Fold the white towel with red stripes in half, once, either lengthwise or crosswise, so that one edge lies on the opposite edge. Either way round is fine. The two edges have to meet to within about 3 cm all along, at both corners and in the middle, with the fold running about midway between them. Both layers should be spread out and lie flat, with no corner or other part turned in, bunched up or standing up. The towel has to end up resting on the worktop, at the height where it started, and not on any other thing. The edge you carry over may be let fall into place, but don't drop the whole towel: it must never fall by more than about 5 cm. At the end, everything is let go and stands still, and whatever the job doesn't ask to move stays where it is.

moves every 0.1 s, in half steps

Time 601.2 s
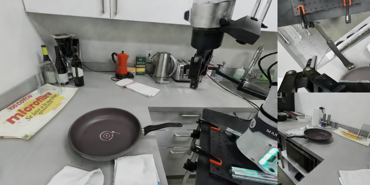C527 R549542349517597517443524421089e651444314

R499500523500508503460
R498500548499516504460
R497504592499530507463
R494506629501542511474
R493512658501552511484
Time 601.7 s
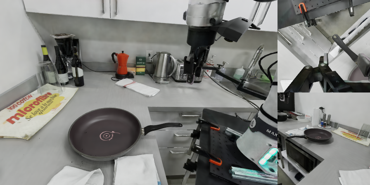C527 R549542361515598514432521429052e648443313

R491518672500558513495
R489524678500560513500
R486524681500562513500
R483528681499562510500
R482532683499562510500
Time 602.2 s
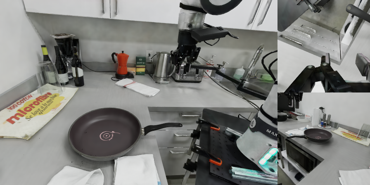C527 R549546392509599510410512459049e632436318

R478538685498562511500
R480544686498562511500
R480550686498562511500
R481556687496562510500
R480562686496562510500
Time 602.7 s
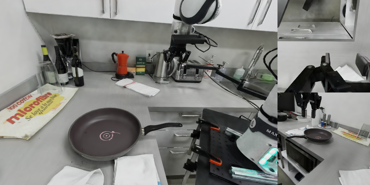C527 R548554424503600507400503496049e614433338

R480566686498562511500
R477572683497564513500
R476576680497564513500
R475584679497564513500
R476590678498562514500
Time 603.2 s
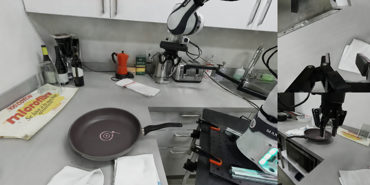C527 R546566454497600506406495534049e601439363

R478590660498558514500
R481586645498552511500
R482572616499542510500
R481558592499534507500
R483538565500524506500
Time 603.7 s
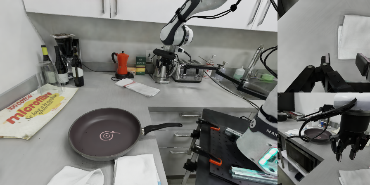C527 R545581475492599507419490558049e593451381

R486522546500518506500
R491508532500512503500
R493500523500508503500
R496498517500506503500
R497498513
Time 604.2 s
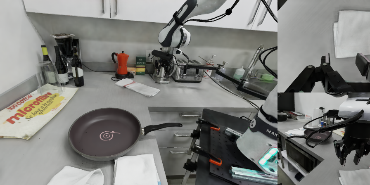C527 R544583478491599507422489561049e591454384

R498498511
R498498511
R499498510
R499500507
hold
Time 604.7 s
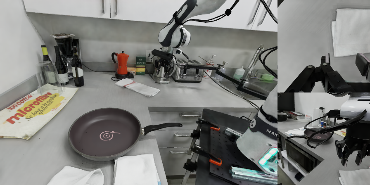C527 R544583480490599508423488562049e591454385

hold
hold
hold
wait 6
R497516497497500497500
R493534499497500495500
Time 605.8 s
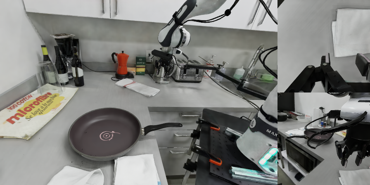C527 R544584480491599507423489563049e590455386

R486570504492498491500
R479600509492498488500
R474622515490496484500
R475634520490496481500
R478624523493496483500
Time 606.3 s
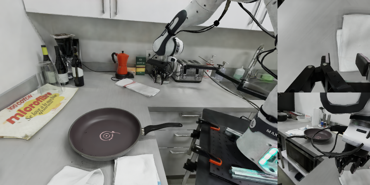C527 R540601478496600499422498563049e585465392

R483608525496496483500
R491584526499496489500
R496562523502498491500
R499544520504498493500
R501530517504498493500
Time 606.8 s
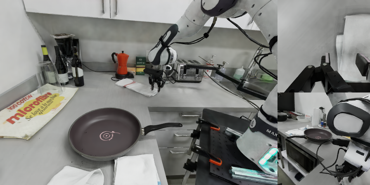C527 R538615480500600496422502562049e580477398

R501520514505498494500
R502514513504498495500
R504510511504498495500
R505508510504498495500
R505506510504498495500
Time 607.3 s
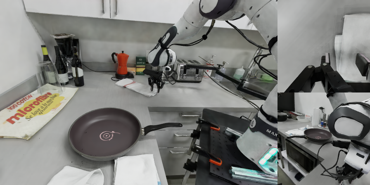C527 R537617480500600496422503562049e579479399

R506504508504498495500
R506504508504498495500
R506504508504498495500
R505504507504498495500
R502504504
R500502503
hold
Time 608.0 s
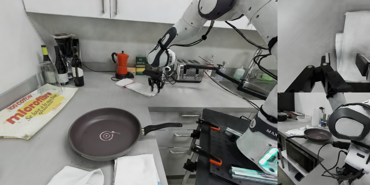C527 R538617481502600497421504562049e579479399

hold
hold
hold
hold
hold
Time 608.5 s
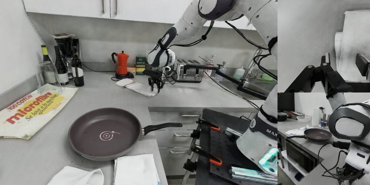C527 R538617482502600498421503562049e578479399

hold
hold
R501502498500500500460
R501502498500500500460
R501500498500500500460
R501500498500500500465
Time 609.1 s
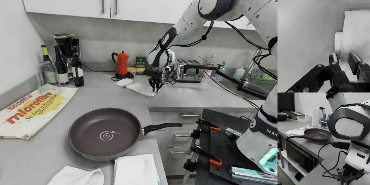C527 R538617482502600498421503562020e578479399

R501500498500500500475
R501500498500500500485
R500500497500500500492
R500500497500500500492
R500500497500500500492
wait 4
R504486495
R505472494500500503492
R516446487503498505492
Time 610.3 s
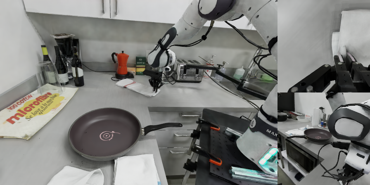C527 R538617482502600499421502562009e579478398

R528420479506498508492
R550396464506498511492
R566380451505496512492
R581376437505494515492
R587378427505492515492
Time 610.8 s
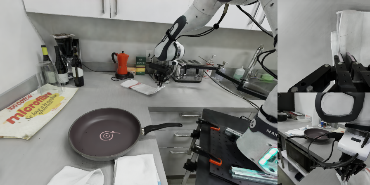C527 R546602479497600505422495562009e586464392

R589386418506492518492
R589390416506492518492
R582402420507492517492
R575410425507492514492
R558428439505494512492
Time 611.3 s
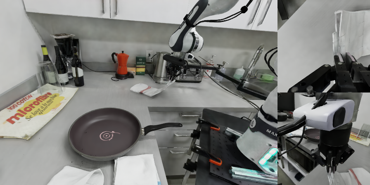C527 R561586469490599509421487560009e598448379

R543442450504494511492
R523462467503494508492
R511474478502494507492
R502484489502494504492
R500488494502496504492
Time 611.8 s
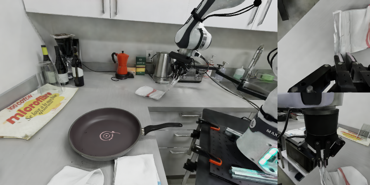C527 R566581464488599510421484560009e602443373

R500488497502496504492
R500488497
R500488497
R501490498
R501494498
